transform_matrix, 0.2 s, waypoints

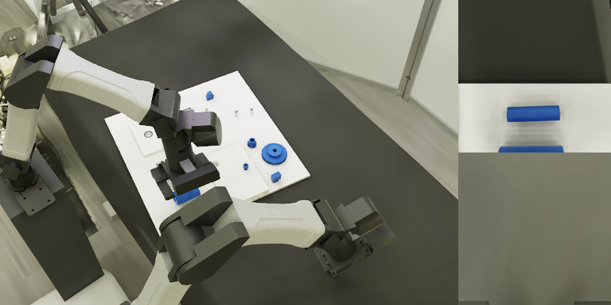R 404 -368 27, 41 -12 -90, -27 -96 1, 13. L 273 -22 48, -7 -34 -94, -97 22 -1, 73. Camera -62 -598 1098, 37 45 -81, 78 -63 0
right matrix: 0.870 -0.274 0.411 0.404 -0.245 -0.962 -0.123 -0.368 0.429 0.007 -0.903 0.027; gripper: 0.013
left matrix: -0.212 -0.975 -0.070 0.273 -0.914 0.224 -0.338 -0.022 0.345 -0.008 -0.938 0.048; gripper: 0.073

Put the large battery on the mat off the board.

right matrix: 0.869 -0.274 0.412 0.404 -0.245 -0.962 -0.123 -0.368 0.430 0.007 -0.903 0.027; gripper: 0.000
left matrix: -0.193 -0.979 -0.067 0.273 -0.918 0.204 -0.340 -0.026 0.347 -0.005 -0.938 0.040
